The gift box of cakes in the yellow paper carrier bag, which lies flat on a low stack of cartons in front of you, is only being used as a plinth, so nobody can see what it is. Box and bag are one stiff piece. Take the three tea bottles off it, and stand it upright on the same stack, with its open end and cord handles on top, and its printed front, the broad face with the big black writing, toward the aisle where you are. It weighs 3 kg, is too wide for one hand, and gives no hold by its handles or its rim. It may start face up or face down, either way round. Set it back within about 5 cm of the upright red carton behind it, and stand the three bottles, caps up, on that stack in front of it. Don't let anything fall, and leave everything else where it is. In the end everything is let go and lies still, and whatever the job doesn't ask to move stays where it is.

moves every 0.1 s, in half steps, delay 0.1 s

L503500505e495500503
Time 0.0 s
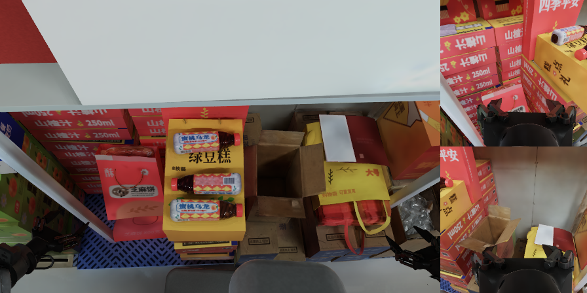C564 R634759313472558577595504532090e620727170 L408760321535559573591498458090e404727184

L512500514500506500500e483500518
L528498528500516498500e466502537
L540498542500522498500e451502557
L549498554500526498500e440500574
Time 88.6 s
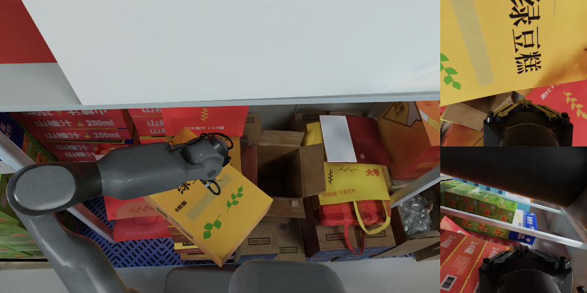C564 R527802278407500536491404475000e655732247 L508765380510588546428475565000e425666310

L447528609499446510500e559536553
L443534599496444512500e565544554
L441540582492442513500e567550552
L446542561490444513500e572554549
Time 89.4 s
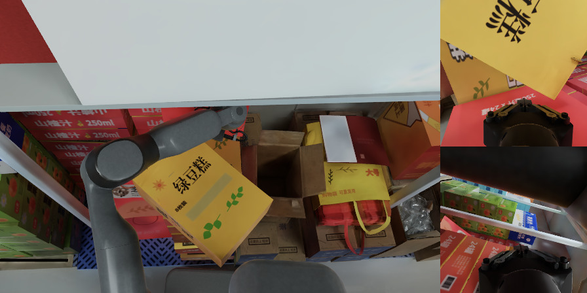C564 R527802278407500536491404475000e655732247 L489780402467591525407464509000e448683326

L491524491489476506500e538536514
L495514495493486503500e523522508
L498504502498494502500e510510503
hold
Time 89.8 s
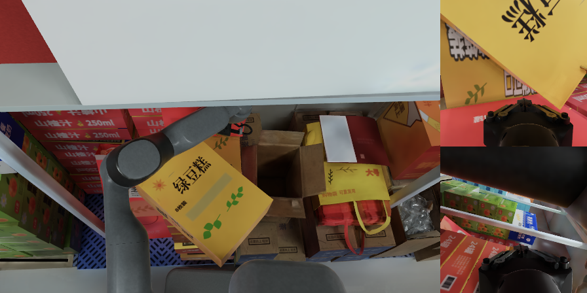C564 R527802278407500536491404475000e655732247 L488784401460591513408460498000e455689329

hold
hold
hold
R491494505500502502500
R482488510498504502500
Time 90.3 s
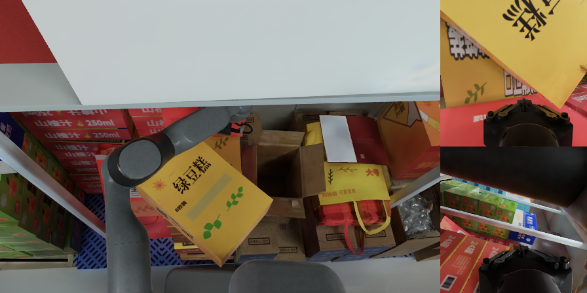C564 R527802279407500536490404475000e655732247 L488784401460591513409460498000e456689329

R476480511497506504500
R474476510499506506500
R474478510499506506500
R474480510497506504500
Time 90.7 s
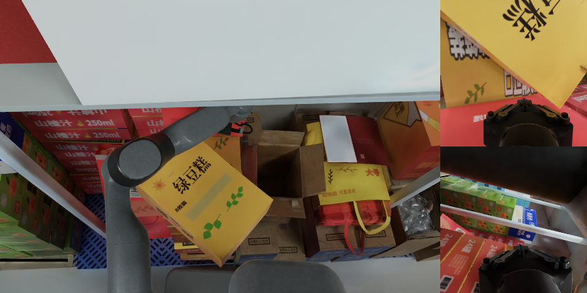C564 R523800281408499540491403477000e655734247 L488784401460591513409460498000e456689329

R474478510497506504500
R476476511497506506500
R476478511499506506500
R476480511499506504500
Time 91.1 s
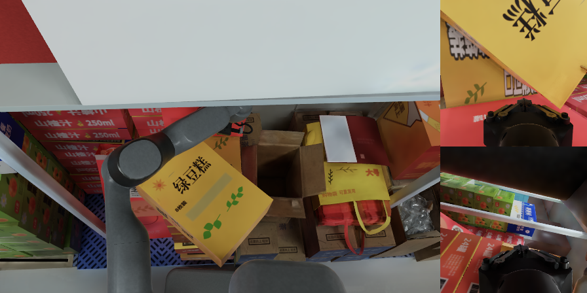C564 R518796283410497544493403479000e654737248 L488784401460591513409460498000e456689329

R474478510497506504500
R474476510497506506500e494520487
R474476510499506506500e492522485
R474478508497506506500
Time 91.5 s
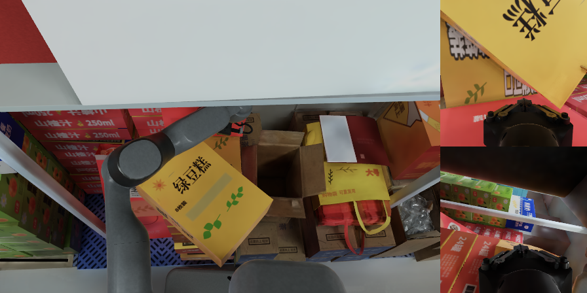C564 R514793286412496548493402480000e653740247 L488784401460591513409460498000e456689329

R474478508497506506500
R476478511499506506500
R476478511499506504500
R474478510497506504500
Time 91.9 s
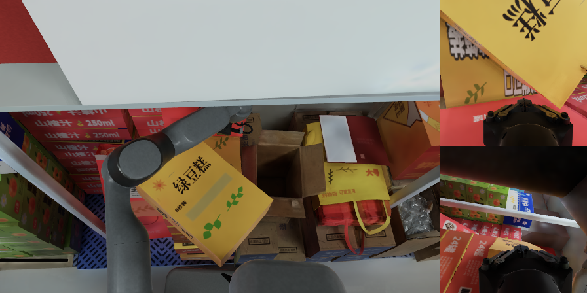C564 R510790288414495551495402482000e651744246 L488784401460591513409460498000e456689329

R474476510497506506500e489526482
R476476511499506506500e489526478
R485484506
R494490501
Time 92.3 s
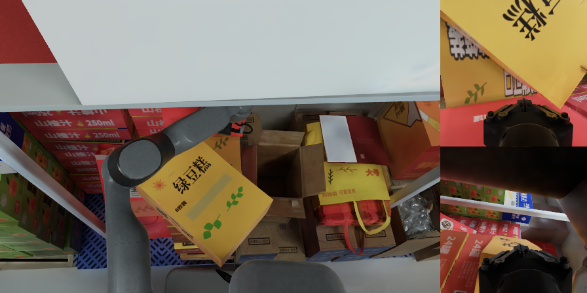C564 R505787290417493555497401483000e649748244 L488784401460591513409460498000e456689329

R498496500
R500496500
R500496500
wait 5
R499500510 L495500493498498498500
R497500522 L490500488
R496500526 L486500488500496500500e497472493
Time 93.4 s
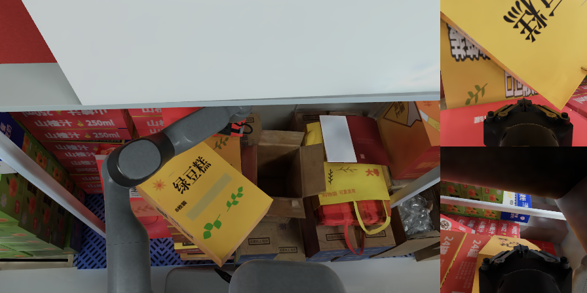C564 R505786291417493555497401483000e649749244 L487785400461591511408461498000e456688329

R496500524 L487496490e505466493
R499500518e500502488 L489490494
R502496514e501498482 L491490493
R508494513 L491488493
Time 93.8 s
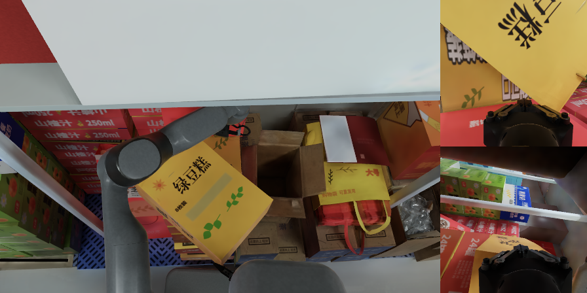C564 R504786294416493554498401484000e649749244 L486784398460591511408460497000e455684328

R510490516 L489486494e501472492
R511494522 L486492496e503472492
R512498526 L481500495
R516500527 L481504493498498502500
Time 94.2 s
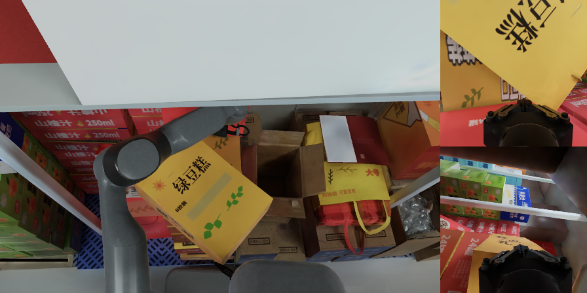C564 R505785294416493554498401484000e649747243 L485782397461591512408461497000e455681327

R520500527505504497500 L477506491
R522500526509502493500e507484491 L473504488498494502500
R525500524511500492500e510478489 L472500488498494502500
R531500525512500490500 L468500483496492501500e493482493
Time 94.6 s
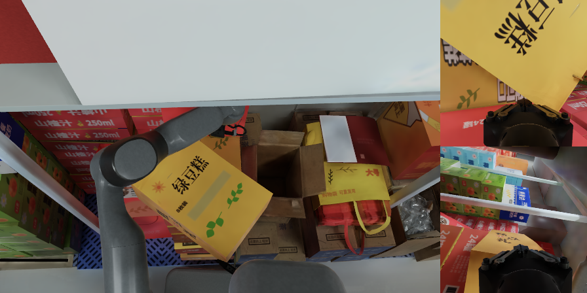C564 R507784296415493553496402481000e650745242 L482782396461591510408461495000e453680327

R533500521512500490500 L464500483496492501500e493480493
R533496521514500490500 L462498482496492501500
R532496519516498488500 L464498481496492501500
R526496518511500492500 L470500485496494501500
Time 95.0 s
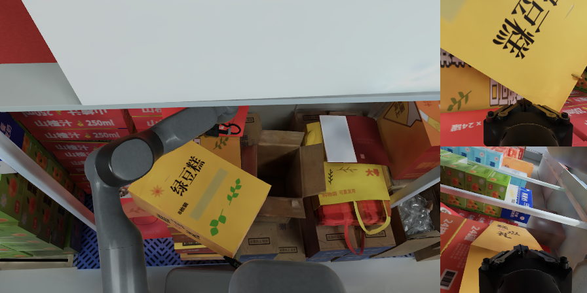C564 R513783299414494551490405471000e653739242 L477781394460592506408461490000e451678325

R526496516511500492500 L472500486496494501500
R528496516514498490500 L468500483496492501500
R526496516511498492500 L468500483496492501500e495484493
R523498520513496492500 L468500481496492499500e491480491
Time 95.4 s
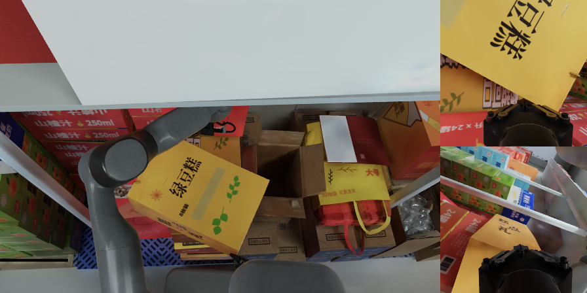C564 R517782300413495549486407465000e655734242 L473781392461592503409461487000e449677325

R523498522520492489500 L469498479497490495500
R523500522518494489500 L473498480497490495500
R525498524518494490500 L471498479497490495500
R525498522520492489500 L471498477497488493500
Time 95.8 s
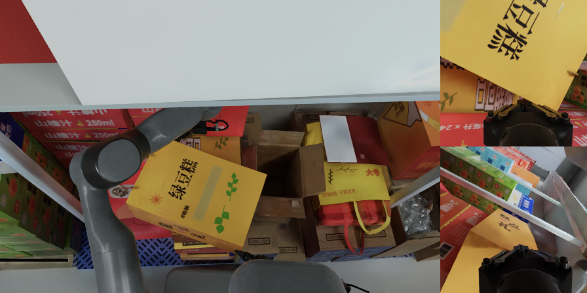C564 R520781303410494543483413454000e656730243 L469780389463593499408464482000e446674323

R523500522518494489500 L473500480497490493500
R525500522518494490500 L475500480497490495500e484482487
R527498524522492489500 L473498478495488493500e484480485
R523500524518494490500 L475498480497490495500
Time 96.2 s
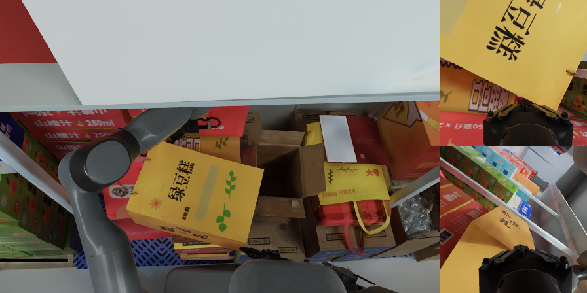C564 R524780305407495536481422440000e657727243 L464779386469595495408469475000e440672320

R522500526518494490500 L473500478497490493500
R524498528520492489500 L474500474497490491500
R522498526518494490500 L477500476497490493500
R520496527518494490500 L479500477497490493500e484484485
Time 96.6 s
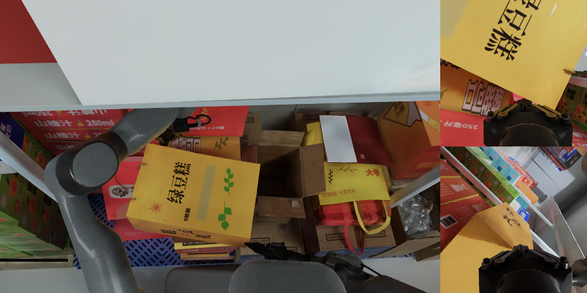C564 R527780308405496530481430431000e657725244 L460778384474596493409473470000e436670318

R520498529518492490500 L478500472495488491500e479482481
R520496529516494490500 L478500472495490493500
R520496531518494490500 L476502472497490493500
R522496532520492491500 L476502470497488491500
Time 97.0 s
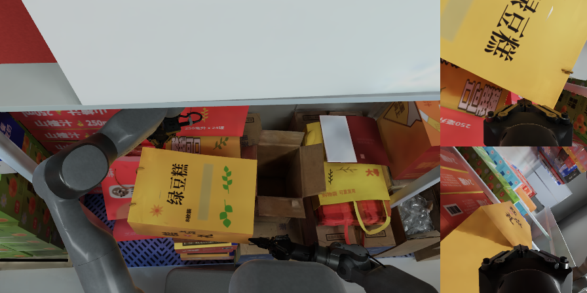C564 R530779311403499524482439423000e657724245 L458777381480598491410478463000e432668315

R520496531517494492500 L478504470495490491500
R518496531517494492500 L478506470495490493500
R518494531520492491500 L478504468495488491500
R518494531515494492500 L478504468495490493500
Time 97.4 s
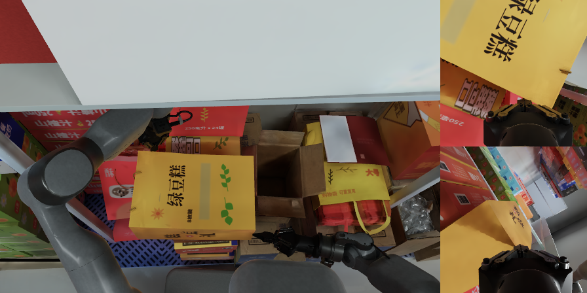C564 R533778314401502517484450415000e657724246 L454776378487599489412484456000e426667311

R515494533511498494500 L483504467495494495500
R513494534511500496500 L485504463493496495500
R511494534511500496500 L487504466493496495500
R511494536509500495500 L487504464493496495500e486490484
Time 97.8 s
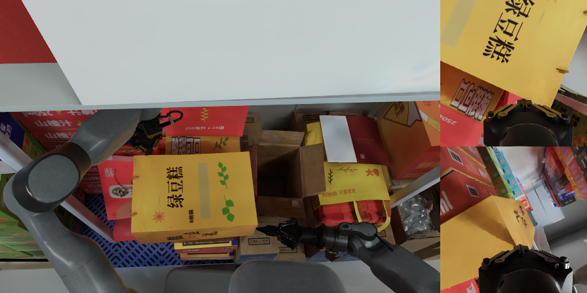C564 R535777318401505514486458411000e657725247 L451775374492599487413487452000e421666308

R512494538511500496500 L488504462495496495500e485490482
R511494536510502498500 L487504466495496495500
R511492536509502495500 L489504466493496495500
R512492538511500496500 L489502464493496495500
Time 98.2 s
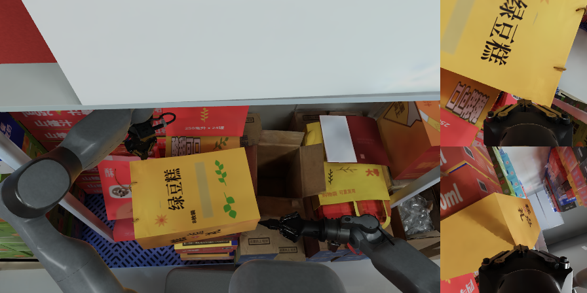C564 R537777323401507512486464408000e656726248 L448775369497599484415489449000e417665304

R513492536511502496500 L491502466495496495500
R511494536509502497500 L493500469495496495500
R511492536509502495500 L493500469495496495500
R513492536509500495500 L490500470495496495500
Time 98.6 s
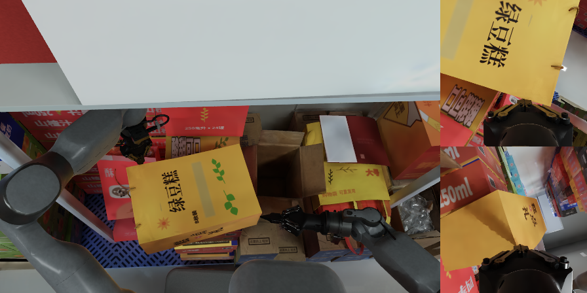C564 R539776327401509512486469406000e656727250 L447774365500598483416490447000e414665301

R511492534509500497500 L492502471495496495500
R511494534509502497500 L492502473497496495500
R508494529509502497500 L494500473497498495500
R508492527507502497500 L494500475497498495500
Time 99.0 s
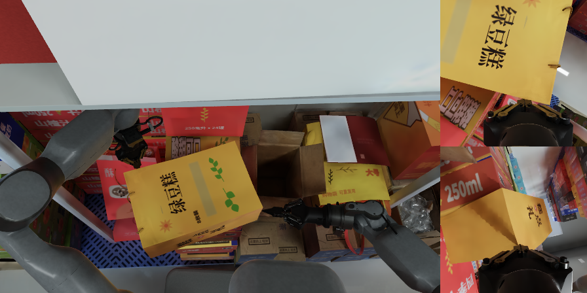C564 R540775331401511511486475404000e656728251 L445774362503598481417492445000e411665298

R506496517 L497502481
R503500505 L495502491
R501504494 L496500497
R501504490 L496500501
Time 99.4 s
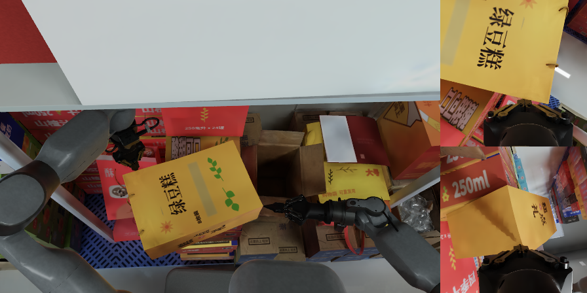C564 R541774334401511512485477404000e655728252 L444773360505598480417493444000e409665297

R501506490 L493500505e509494505
R503506492500500498500 L493498507
R501504494 L493498505
R503502494 L495496507
